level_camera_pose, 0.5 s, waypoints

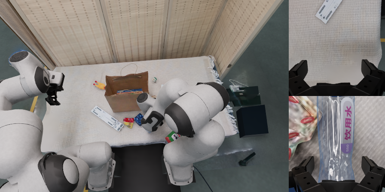R 72 1097 382, 28 96 -8, 69 -26 -68, 76. L -480 791 421, 0 100 0, 4 0 -100, 85. Camera 1132, -1 88 47, 100 1 0
R518774346528596492569474432076 L380698355500600500504500400085

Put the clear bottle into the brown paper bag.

R518774346528596492569474433036
